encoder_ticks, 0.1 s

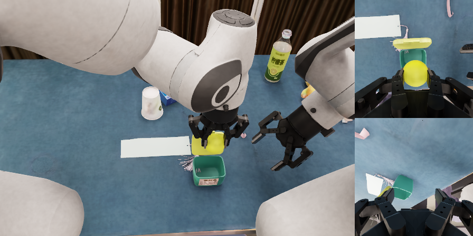R joints 15 -14 -37 -164 26 125 -27, 260 -242 111, -19 59 -79, -87 -48 -15, 77. L joints -9 -12 -45 -148 -16 139 -89, 254 -105 169, -2 -3 -100, 3 -100 3, 38. Camera -171 -2 747, 65 -1 -76, 1 -100 3
2222,1889,1622,177,2345,3475,1742,77,1940,1909,1534,364,1868,3630,1040,38

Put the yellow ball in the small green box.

2222,1889,1622,177,2345,3475,1742,77,1962,1942,1508,348,1920,3669,976,0
